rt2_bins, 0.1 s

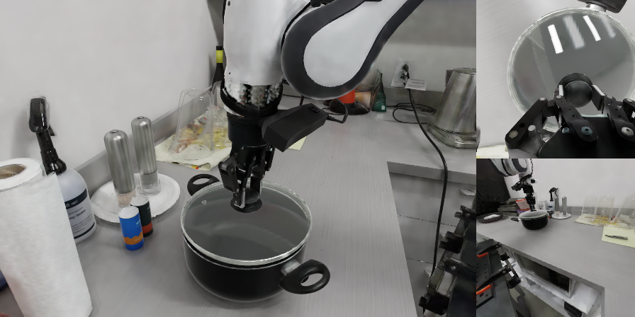R 530 283 163, 0 0 -100, 0 100 0, 46. Camera 254 655 485, 55 -69 -47, -77 -63 1

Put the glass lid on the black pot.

0 128 128 128 128 128 128 240
